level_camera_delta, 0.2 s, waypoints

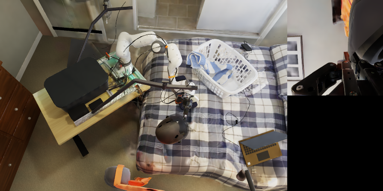R 332 1445 547, -26 -4 -96, -2 100 -4, 6. Camera 1642, 0 88 47, 100 0 0

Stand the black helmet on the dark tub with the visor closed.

R497474503495501501494
